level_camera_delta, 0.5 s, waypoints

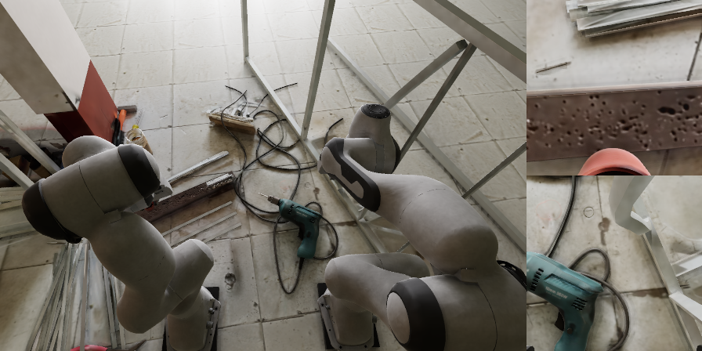R 272 814 519, -2 100 -3, 100 2 3, 78. L -421 1018 517, 0 100 -3, 91 1 42, 39. Camera 1127, 1 84 54, 100 -1 0

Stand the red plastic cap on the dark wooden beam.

L441532484503492500490
